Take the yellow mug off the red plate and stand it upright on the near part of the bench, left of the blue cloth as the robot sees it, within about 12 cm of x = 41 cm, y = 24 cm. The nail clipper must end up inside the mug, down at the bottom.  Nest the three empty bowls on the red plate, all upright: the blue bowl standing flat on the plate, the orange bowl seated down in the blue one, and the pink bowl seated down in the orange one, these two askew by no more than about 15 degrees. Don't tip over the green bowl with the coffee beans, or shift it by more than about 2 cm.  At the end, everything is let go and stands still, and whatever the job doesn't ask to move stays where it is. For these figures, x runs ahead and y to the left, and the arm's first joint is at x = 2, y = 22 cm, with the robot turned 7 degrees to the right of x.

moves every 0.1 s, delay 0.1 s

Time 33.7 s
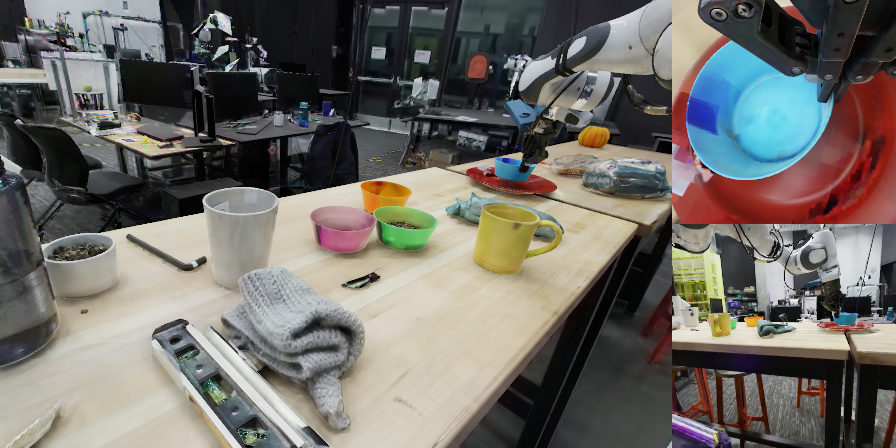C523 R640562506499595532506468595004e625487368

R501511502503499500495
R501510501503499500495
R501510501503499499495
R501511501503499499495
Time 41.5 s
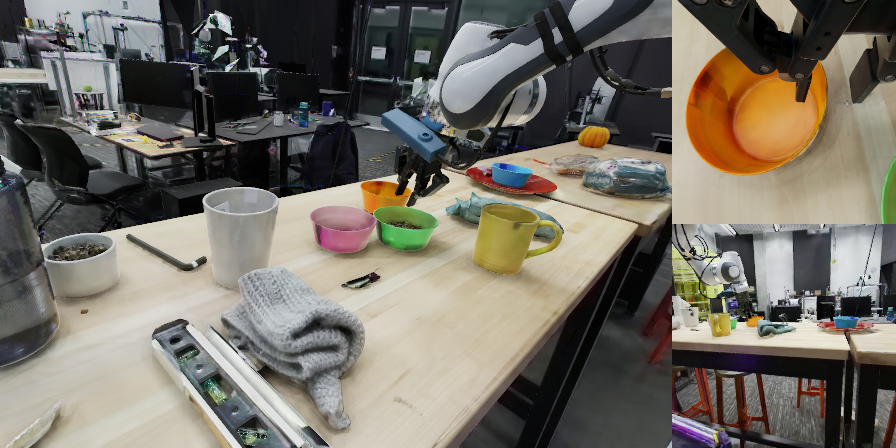C523 R540567435481595526445467577035e617466328

R496503504500500500464
R497503504499500500468
R497503503499500500478
R497502503500500500488
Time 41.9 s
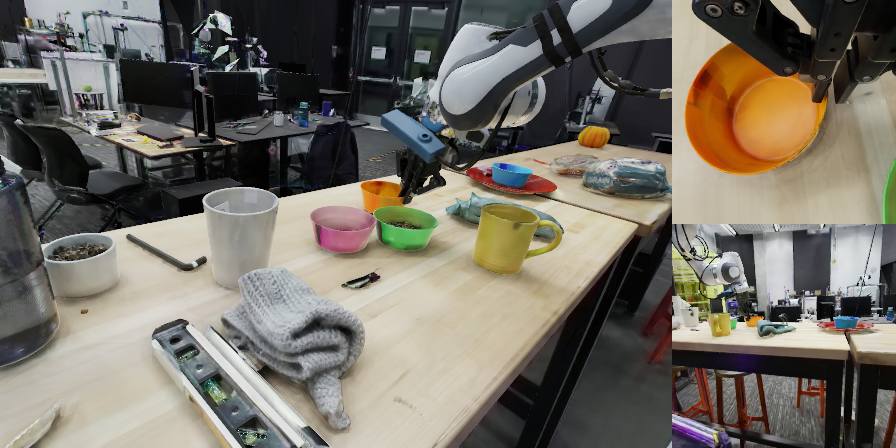C523 R540568435481595526445467577009e617466328

R497501503500500500495
R498501502500500500495
R498501501499500500495
hold
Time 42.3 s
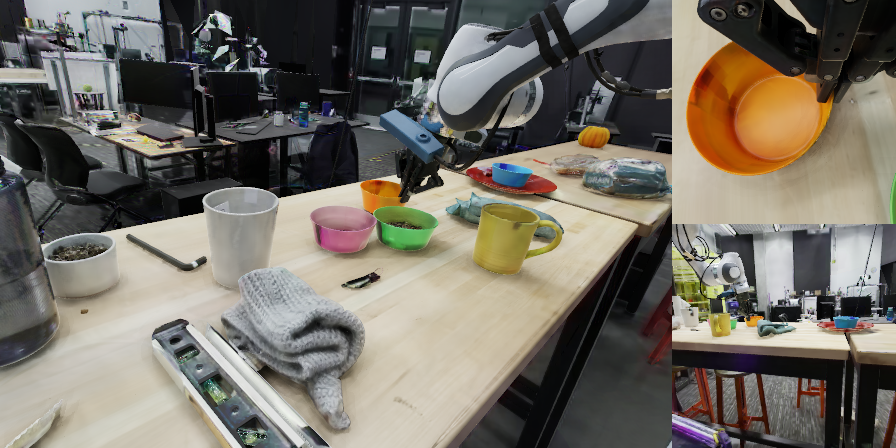C523 R540568436481594527445467577005e616466329

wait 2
R501501498
R501501498
R501501498
R501501498
R501501498
R501501498
